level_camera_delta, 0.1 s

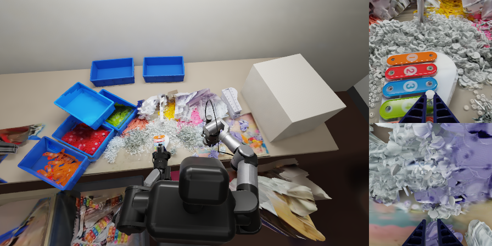R 223 1246 485, 5 100 0, 97 -5 26, 15. L -129 1225 470, -1 41 91, 100 0 1, 10. Camera 1284, 2 88 48, 100 -2 0

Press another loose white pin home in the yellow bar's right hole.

R502501500500500499501 L500500500500500500490
